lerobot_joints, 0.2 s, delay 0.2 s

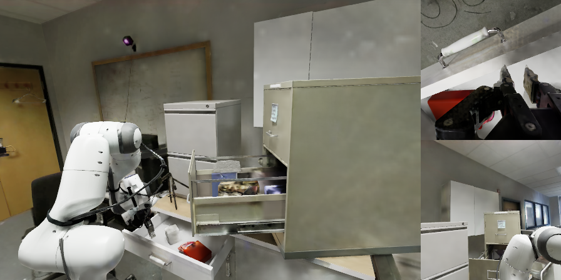R joints 27 28 5 -130 -36 152 88, 442 259 9, 11 -21 -97, 41 90 -15, 23. Camera -180 -550 739, 82 53 -22, 54 -84 -4
{"j1.pos": 26.8, "j2.pos": 28.0, "j3.pos": 5.5, "j4.pos": -129.9, "j5.pos": -36.1, "j6.pos": 151.6, "j7.pos": 88.4, "grip.pos": 27}

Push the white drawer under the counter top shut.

{"j1.pos": 21.4, "j2.pos": 21.0, "j3.pos": 7.3, "j4.pos": -144.1, "j5.pos": -33.8, "j6.pos": 163.4, "j7.pos": 86.0, "grip.pos": 10}
